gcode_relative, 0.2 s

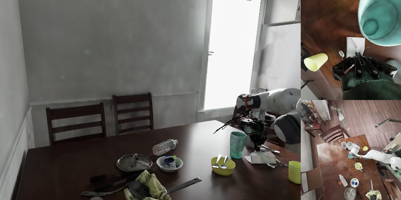R 664 355 64, -14 -14 -98, 71 68 -20, 8. Camera -578 187 574, 77 60 -21, 61 -79 3

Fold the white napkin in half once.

G91 G1 X0.0 Y0.0 Z0.0 A0.0 B0.0 C0.0 S0.0
